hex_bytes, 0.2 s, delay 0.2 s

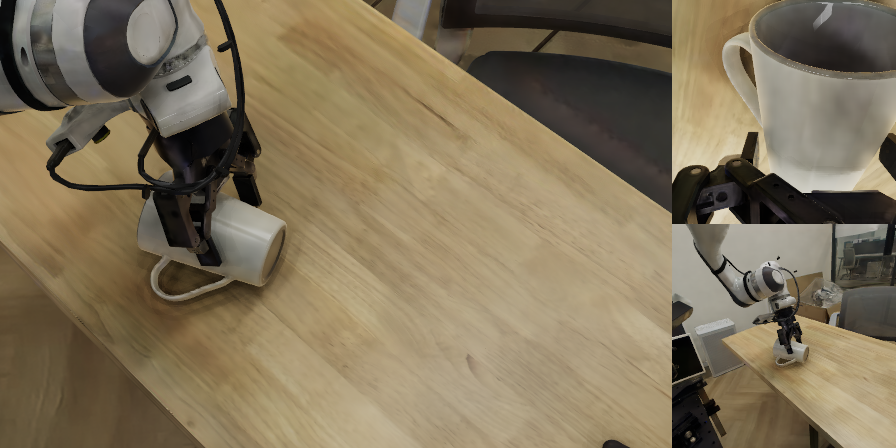R -101 853 560, 25 92 -31, 36 21 91, 84. Camera 894, 0 83 56, 100 0 0

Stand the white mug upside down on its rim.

7C08087E68129BD7FE001
